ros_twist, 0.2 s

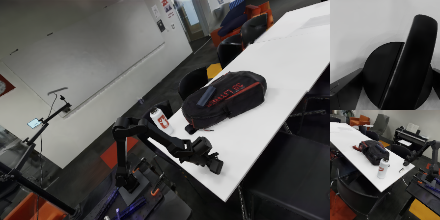R 342 -218 22, 46 -1 -89, 0 -100 1, 67. Camera 69 -692 690, 36 82 -45, 67 -56 -48

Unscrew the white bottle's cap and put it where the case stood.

twist: {linear: {x: 0.001, y: -0.002, z: -0.003}, angular: {x: 0.01, y: -0.01, z: -0.01}}
gripper: {position: 0.086}
